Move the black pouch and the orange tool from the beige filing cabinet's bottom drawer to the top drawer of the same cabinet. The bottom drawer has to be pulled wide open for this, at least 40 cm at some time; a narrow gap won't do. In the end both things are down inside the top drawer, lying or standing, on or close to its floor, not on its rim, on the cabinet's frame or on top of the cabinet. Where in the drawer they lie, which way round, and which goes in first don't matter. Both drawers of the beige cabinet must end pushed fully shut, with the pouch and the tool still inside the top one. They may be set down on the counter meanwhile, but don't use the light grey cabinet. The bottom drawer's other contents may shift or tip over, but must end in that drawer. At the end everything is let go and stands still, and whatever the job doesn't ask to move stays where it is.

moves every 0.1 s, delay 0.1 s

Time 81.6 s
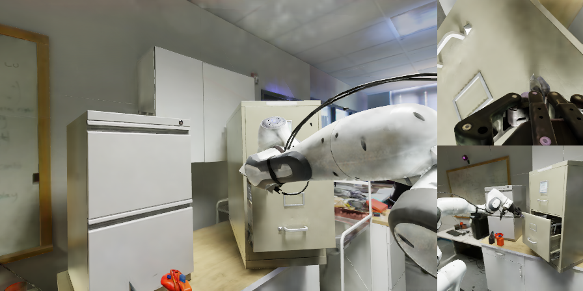C499 R548541470510567574430452553000e573514309

R495499547502493499500
R495499547502493500500
R495499545502493500500
R495498544503493500500
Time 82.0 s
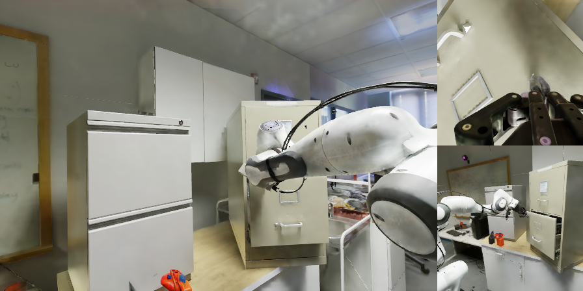C499 R547541482508566575428452550000e574513320

R495498541503493500500
R495498532502494500500
R496498526502494499500
R496498521502494498500
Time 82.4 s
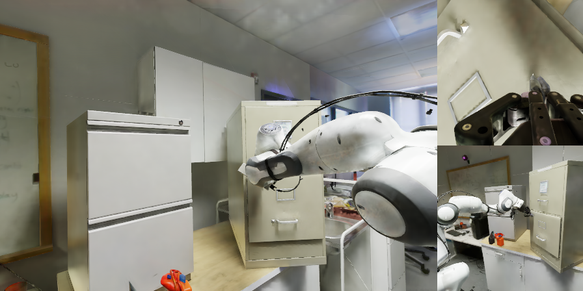C499 R547541492505565576427450547000e576513330

R496498519502495498500
R496498514502495498500
R496497513502495498500
R496497513502495497500
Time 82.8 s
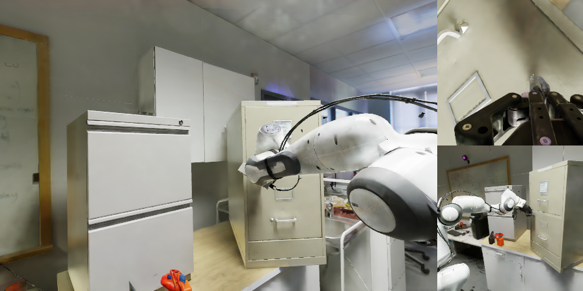C499 R546541496504565576427450546000e577514333

R496497516503495497500
R496497519504496497500
R496497520504496497500
R496497520505496497500
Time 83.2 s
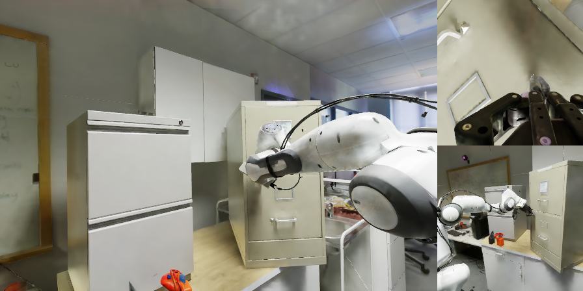C499 R546541495503566575426451546000e578514334

R496497520505497497500
R496497520505497497500
R496497520505497497500
R496497520505497497500
R496497520505497497500
R496497520505497498500
R496497520505497498500
R496497520505497497500
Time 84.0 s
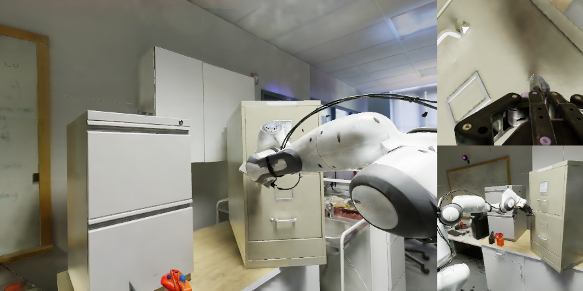C499 R546541495502566575426451546000e578513334

R496497520505497497500
R496497520505497497500
R496497520505497497500
R496497520505497497500
R500500500500500500500
hold
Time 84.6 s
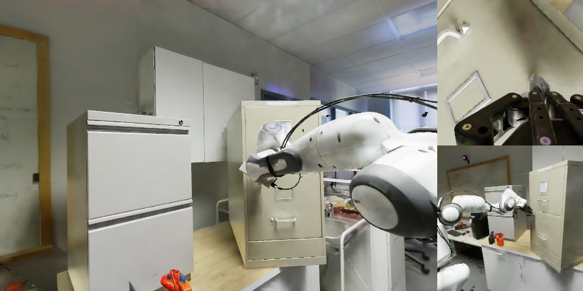C499 R546541495502566575426451545000e578513334

R500500495
R500500495
R499502495e502498496
R497506495
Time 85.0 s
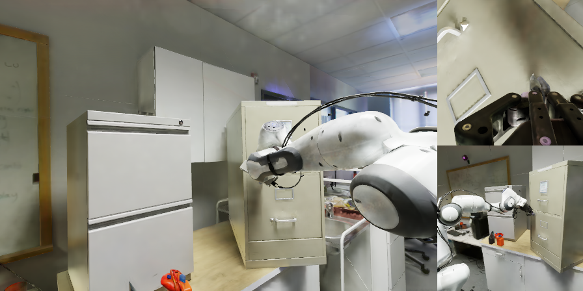C499 R548540495502566576427450546000e578513334

R496509496
R496509496
R496509496e515494502
R497508496e529491506
R497506497e543488511
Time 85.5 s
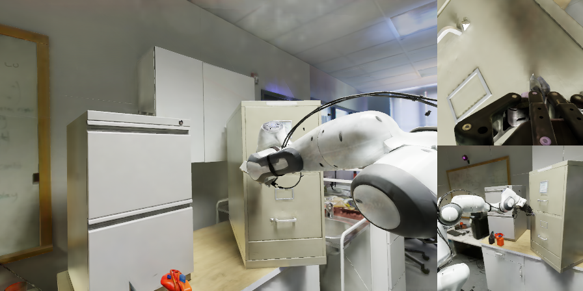C499 R547540495504565576426451546000e579513334

R498502498499498502500e553487516
R501498499499498503500
R503494498499499503500
R502495497
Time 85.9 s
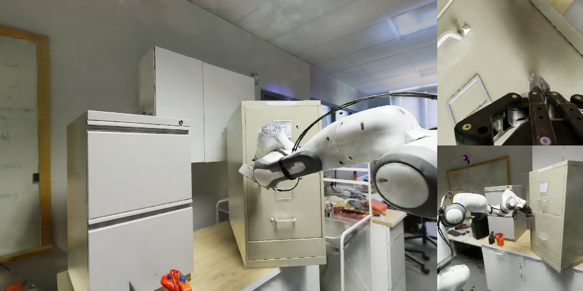C499 R546542495502566576425451545000e590510337

R499502498
R498507500500502497500
R499508502500502496500
R501506504501502497500
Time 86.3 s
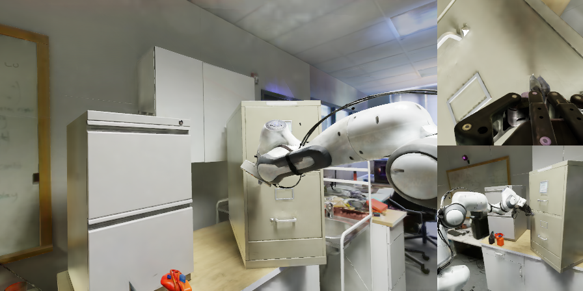C499 R546540493499566575426450544000e594509337

R503503505501502498500
R503501504
R502498503
R501496502
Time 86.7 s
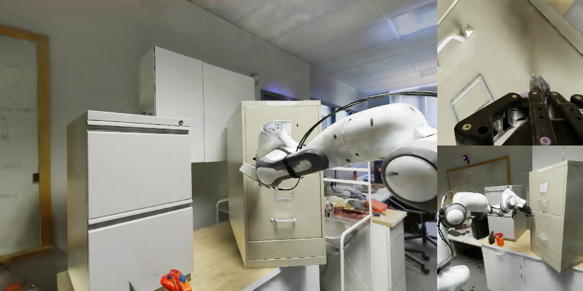C499 R547542494502567575426451546000e593509337

R500495502
R500495502
R500496501
R500498501
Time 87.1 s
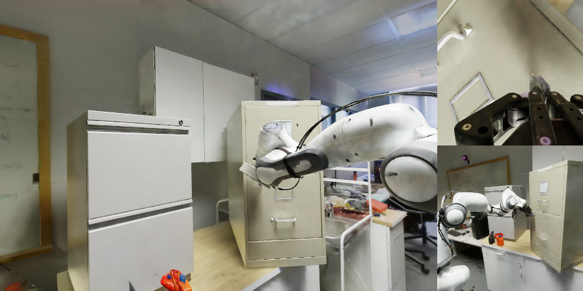C499 R547542494502566575426451546000e593510337

hold
hold
hold
hold
hold
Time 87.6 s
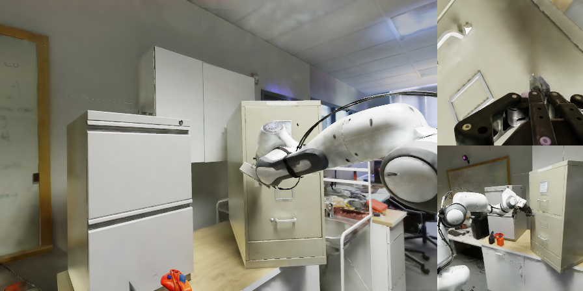C499 R547541494503566575426451546000e592510337

hold
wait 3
R500492490
R500484481
R504469468499502504500
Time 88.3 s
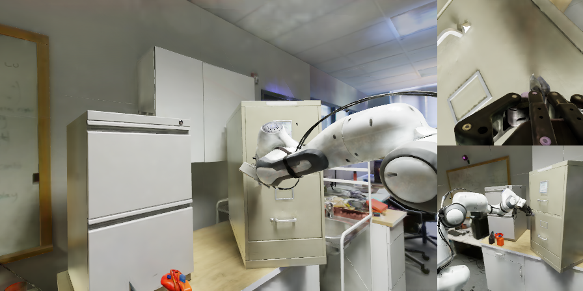C499 R547540494503565576425451545000e594509337

R510460457498504509500
R521455461498507516514
R530455469498508522508
R535458477498509525510
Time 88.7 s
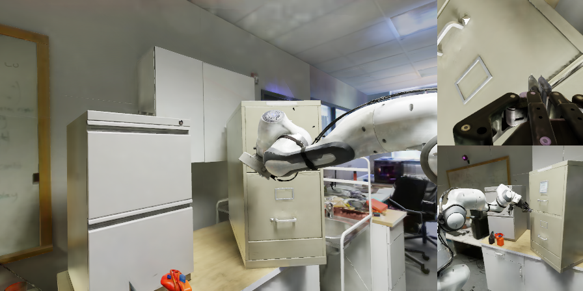C499 R549528487504562578431445548007e607507336

R536461481499511525500
R535462483499512524509
R533462484499513523505
R533462485499513523508
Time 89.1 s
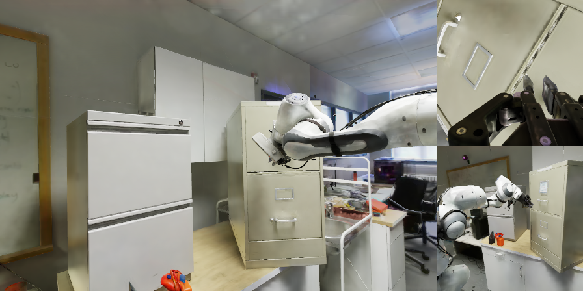C499 R559515483497562579453430553017e623508335

R533462486499513523500
R533463486499513522508
R532464486499512522505
R526470487498510519506
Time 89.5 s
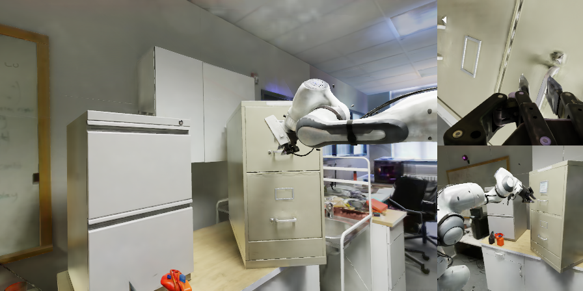C499 R569504482493559581477420556026e630509333

R521475488497508517500
R512486489497505511500
R504494490496503507500
R500500491496501504500
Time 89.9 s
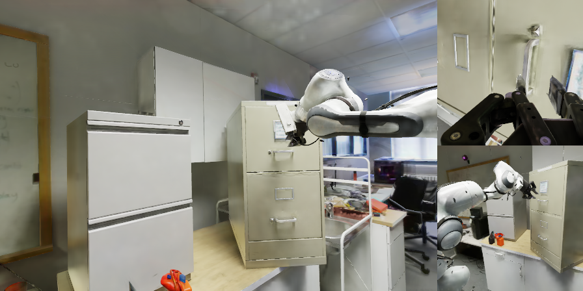C499 R576495481491556582494417556030e634510332

R498502492496501502500
R498502492496501502500
R498502492496501502500
R499500494497500501500
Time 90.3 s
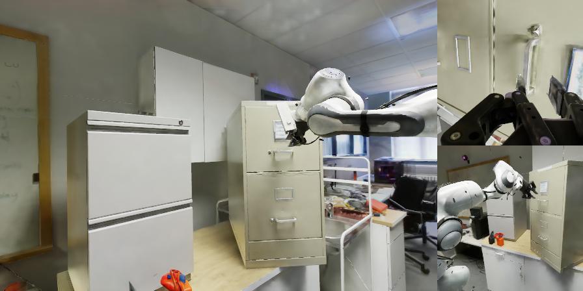C499 R576496479490558581496418557030e634510331

R500499496
hold
hold
hold
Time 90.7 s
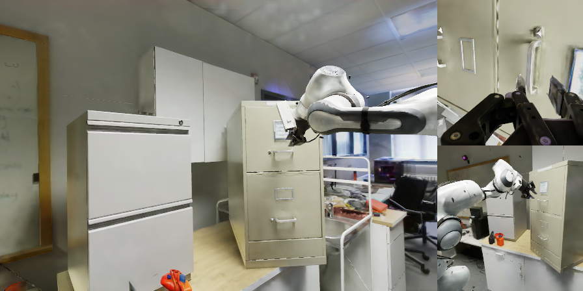C499 R576496478490559580497419559030e634510331

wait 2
R499507511
R497515522
R496519529
R493518533
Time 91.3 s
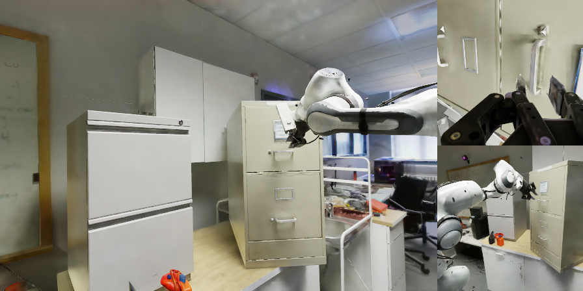C499 R576500481491561579497421561030e632510332

R492513530503499500500
R492509527503499500500
R493508525503499500500
R494507525503499500500
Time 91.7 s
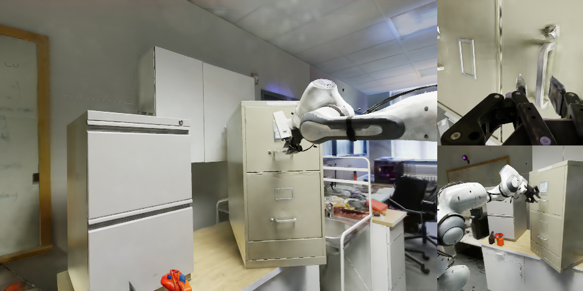C499 R575505488491561579497421561030e627509335

R495504519503499500500
R496500513503499500500
R496497508503498500471
R497497506503498500471
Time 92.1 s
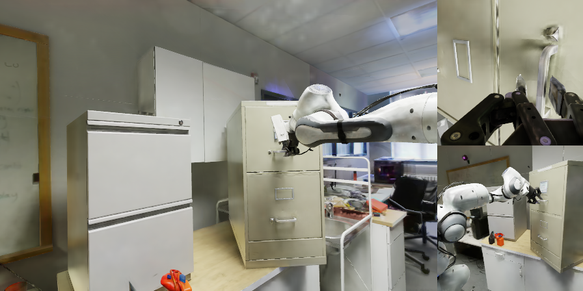C499 R574507492492560579497420560027e624509337

R497498505503498500473
R498500504502498500482
R498501502501499500489
R498501502501499500489
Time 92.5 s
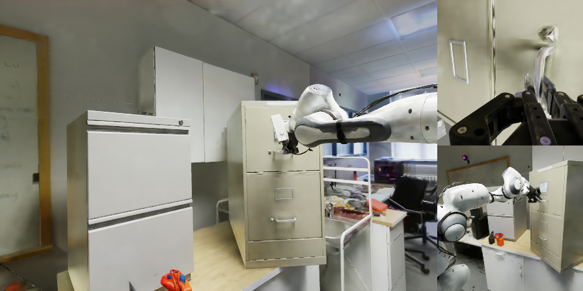C499 R574506492491559580497420559012e624509337

R498501502501499500489
R498501502
R498501502
R498501502
R498501502
R498501492
R499501483
R500501472
R500501463
R501501452
R502501444
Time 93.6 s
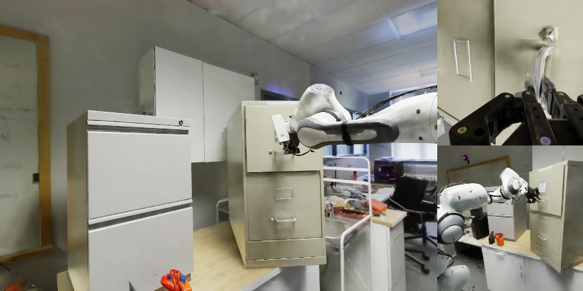C499 R574506489492558581496419558012e627509334

R502501448
R502501443
R502501439
R502501437
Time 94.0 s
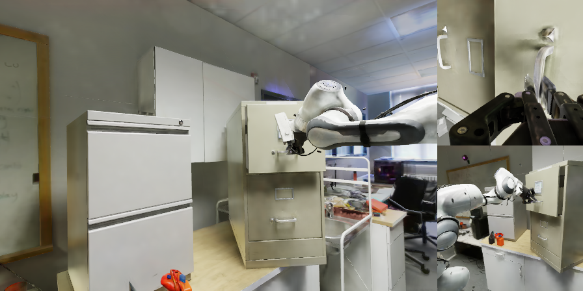C499 R575506477492558581496419558012e636510327

R503501433
R503501430
R503501431
R503501429
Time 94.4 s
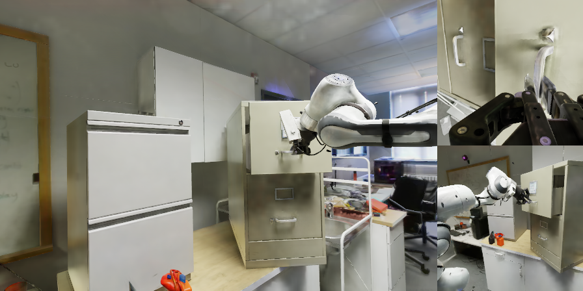C499 R576506464491559580496419559012e644513320

R503501428
R503501430
R503501429
R503501428
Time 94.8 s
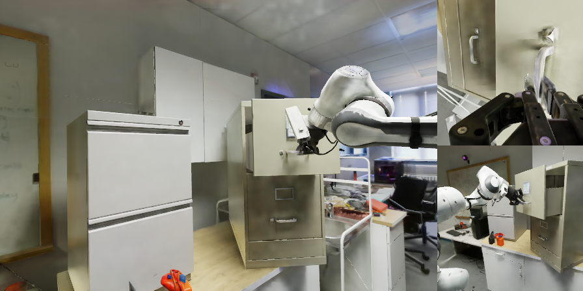C499 R577506452490560580496420560012e650516313

R503501430
R503501429
R503501428
R503501431
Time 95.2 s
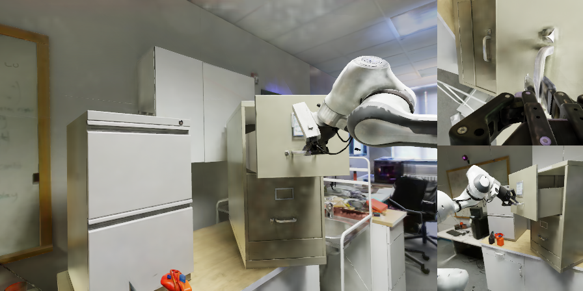C499 R578506437490560579496420560012e657521305

R503501430
R503501429
R503502431
R503502430
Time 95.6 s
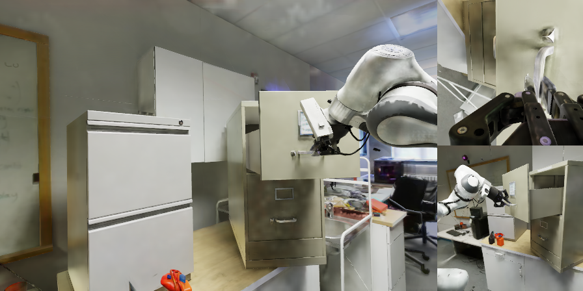C499 R578506425490560579496420560012e661525300

R503502429
R503502431
R503502430
R504502429
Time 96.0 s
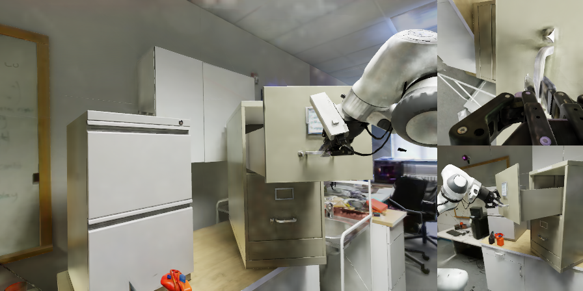C499 R579506411490560579496420560012e665531294

R503502432
R503502431
R503502434
R503502444
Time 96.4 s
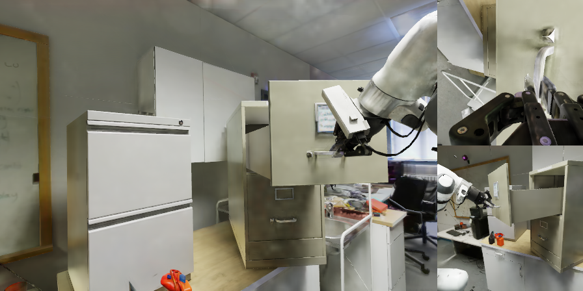C499 R580506395490560579496420560012e668537289

R502502449
R502502455
R502502459
R502502465
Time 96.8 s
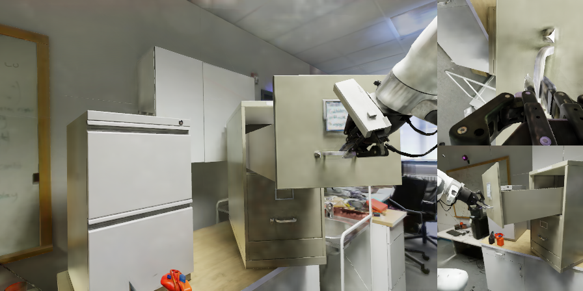C499 R581506387489560579495420560012e669540286

R501502467
R501502469
R501502470
R501502470
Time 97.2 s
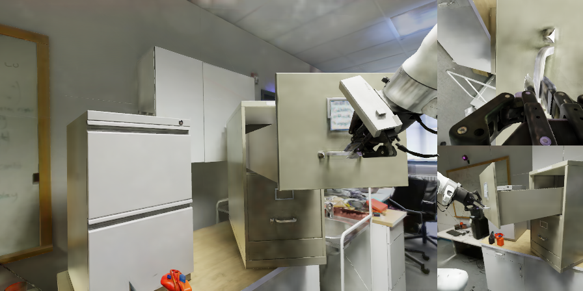C499 R581506382489560579495420560012e670542285

R501502470
R501502470
R501502471
R501502474
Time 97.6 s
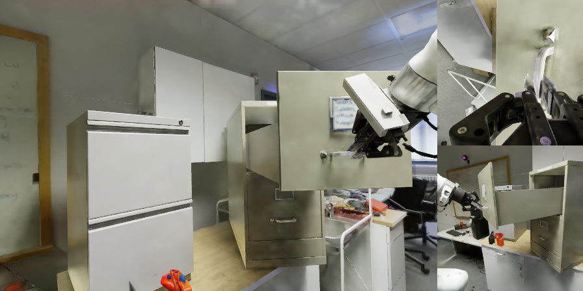C499 R581506379489560579495420560012e670543285

R501502477
R501502480
R501502481
R501502481
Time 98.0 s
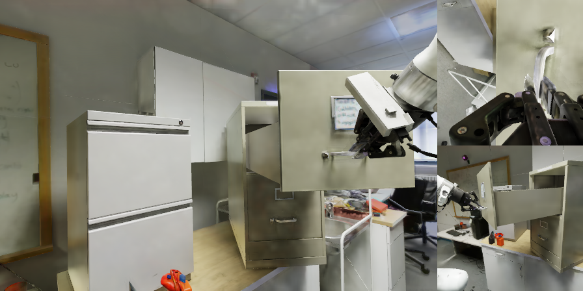C499 R581506379489560579495420560012e671543284

R501502481
R501502481
R501502481
R501502481
R501502481
R501502481
R501502481
R501502481
R500501490501501500519
R500500500500499500519
R499493489500499500518
R501483480501500500510
